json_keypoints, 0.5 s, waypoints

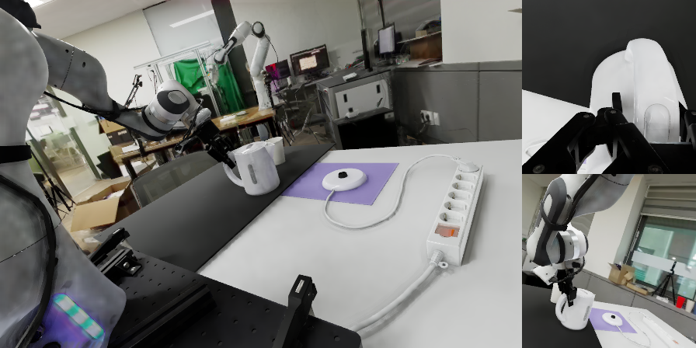R 601 235 128, 14 -40 -90, 94 34 -1, 45. Camera -4 -418 382, 70 63 -34, 56 -78 -28
{"arm": {"points": [584.2, 283.2, 236.6, 569.9, 223.8, 128.3, 631.3, 245.9, 127.7]}}

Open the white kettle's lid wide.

{"arm": {"points": [583.6, 284.8, 241.5, 564.5, 224.2, 132.8, 636.1, 250.0, 132.4]}}
